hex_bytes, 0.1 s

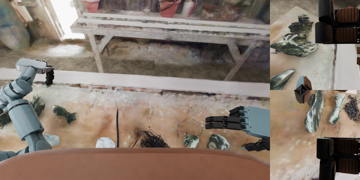R 415 546 204, 0 100 1, 73 1 -68, 142, tips -78 -43 123, -124 -202 93, -99 -215 89, -14 -82 61, 5 -92 53. L -519 519 506, -27 91 -32, -69 5 72, 128, tips -80 53 119, -111 197 99, -85 208 96, -12 82 60, 8 92 53. Base. Head 0 50. Camera 679, 0 77 64, 100 0 0

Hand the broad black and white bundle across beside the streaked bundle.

80080080080080080000180080080080080080080080080080080080080080080091286B8F39478057691D6800800800800800800800800800800800800800800800800800800800800
